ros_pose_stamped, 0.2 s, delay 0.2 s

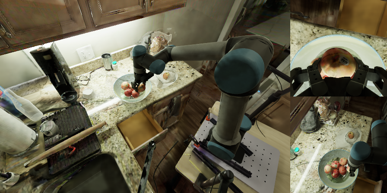R 588 102 151, 0 1 -100, 9 100 1, 62. Camera 153 578 832, 41 -49 -77, -77 -64 0
pose: {position: {x: 0.5880, y: 0.1023, z: 0.1513}, orientation: {x: 0.043, y: 0.999, z: 0.003, w: 0.001}}
gripper: {position: 0.0620}

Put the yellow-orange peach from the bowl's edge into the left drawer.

pose: {position: {x: 0.5227, y: 0.1452, z: 0.1559}, orientation: {x: 0.079, y: 0.997, z: 0.003, w: 0.001}}
gripper: {position: 0.0618}
